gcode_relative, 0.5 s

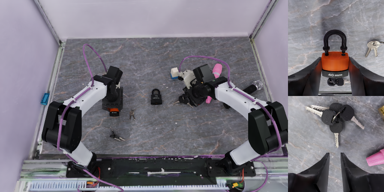R 298 -166 63, 32 30 -90, 67 -75 -1, 19. L 271 205 54, 20 1 -98, 1 -100 -1, 42. Camera -160 37 979, 47 3 -88, 0 -100 -3

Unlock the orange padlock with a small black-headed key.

T1 G91 G1 X0.6 Y0.4 Z-0.4 A0.3 B0.1 C0.2 S17.7
T2 G91 G1 X0.2 Y-0.2 Z-19.2 A-0.1 B0.0 C0.3 S29.5
